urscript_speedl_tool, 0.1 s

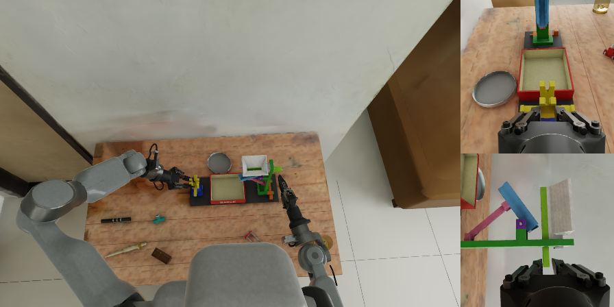R 194 1050 414, -29 1 96, -2 -100 1, 19. L -154 1168 434, 70 71 3, 4 0 -100, 23. Camera 1272, 0 90 44, 100 0 0

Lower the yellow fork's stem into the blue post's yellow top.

speedl(in_tool([0.000, 0.000, 0.000, 0.00, 0.00, 0.00]), a=5) # right
rq_move(201) # right
speedl(in_tool([0.005, -0.001, 0.003, 0.00, 0.00, 0.00]), a=5) # left
rq_move(255) # left
